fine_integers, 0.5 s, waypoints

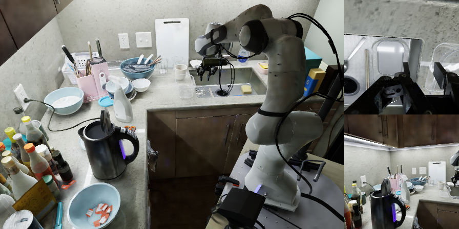R 482 -480 291, 9 -3 -100, 77 64 5, 40. Camera 51 690 984, 39 -68 -62, -87 -49 0
48158,-47999,29108,12959,27534,214,4011

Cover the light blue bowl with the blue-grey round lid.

52829,-27877,28571,11408,28263,263,4036
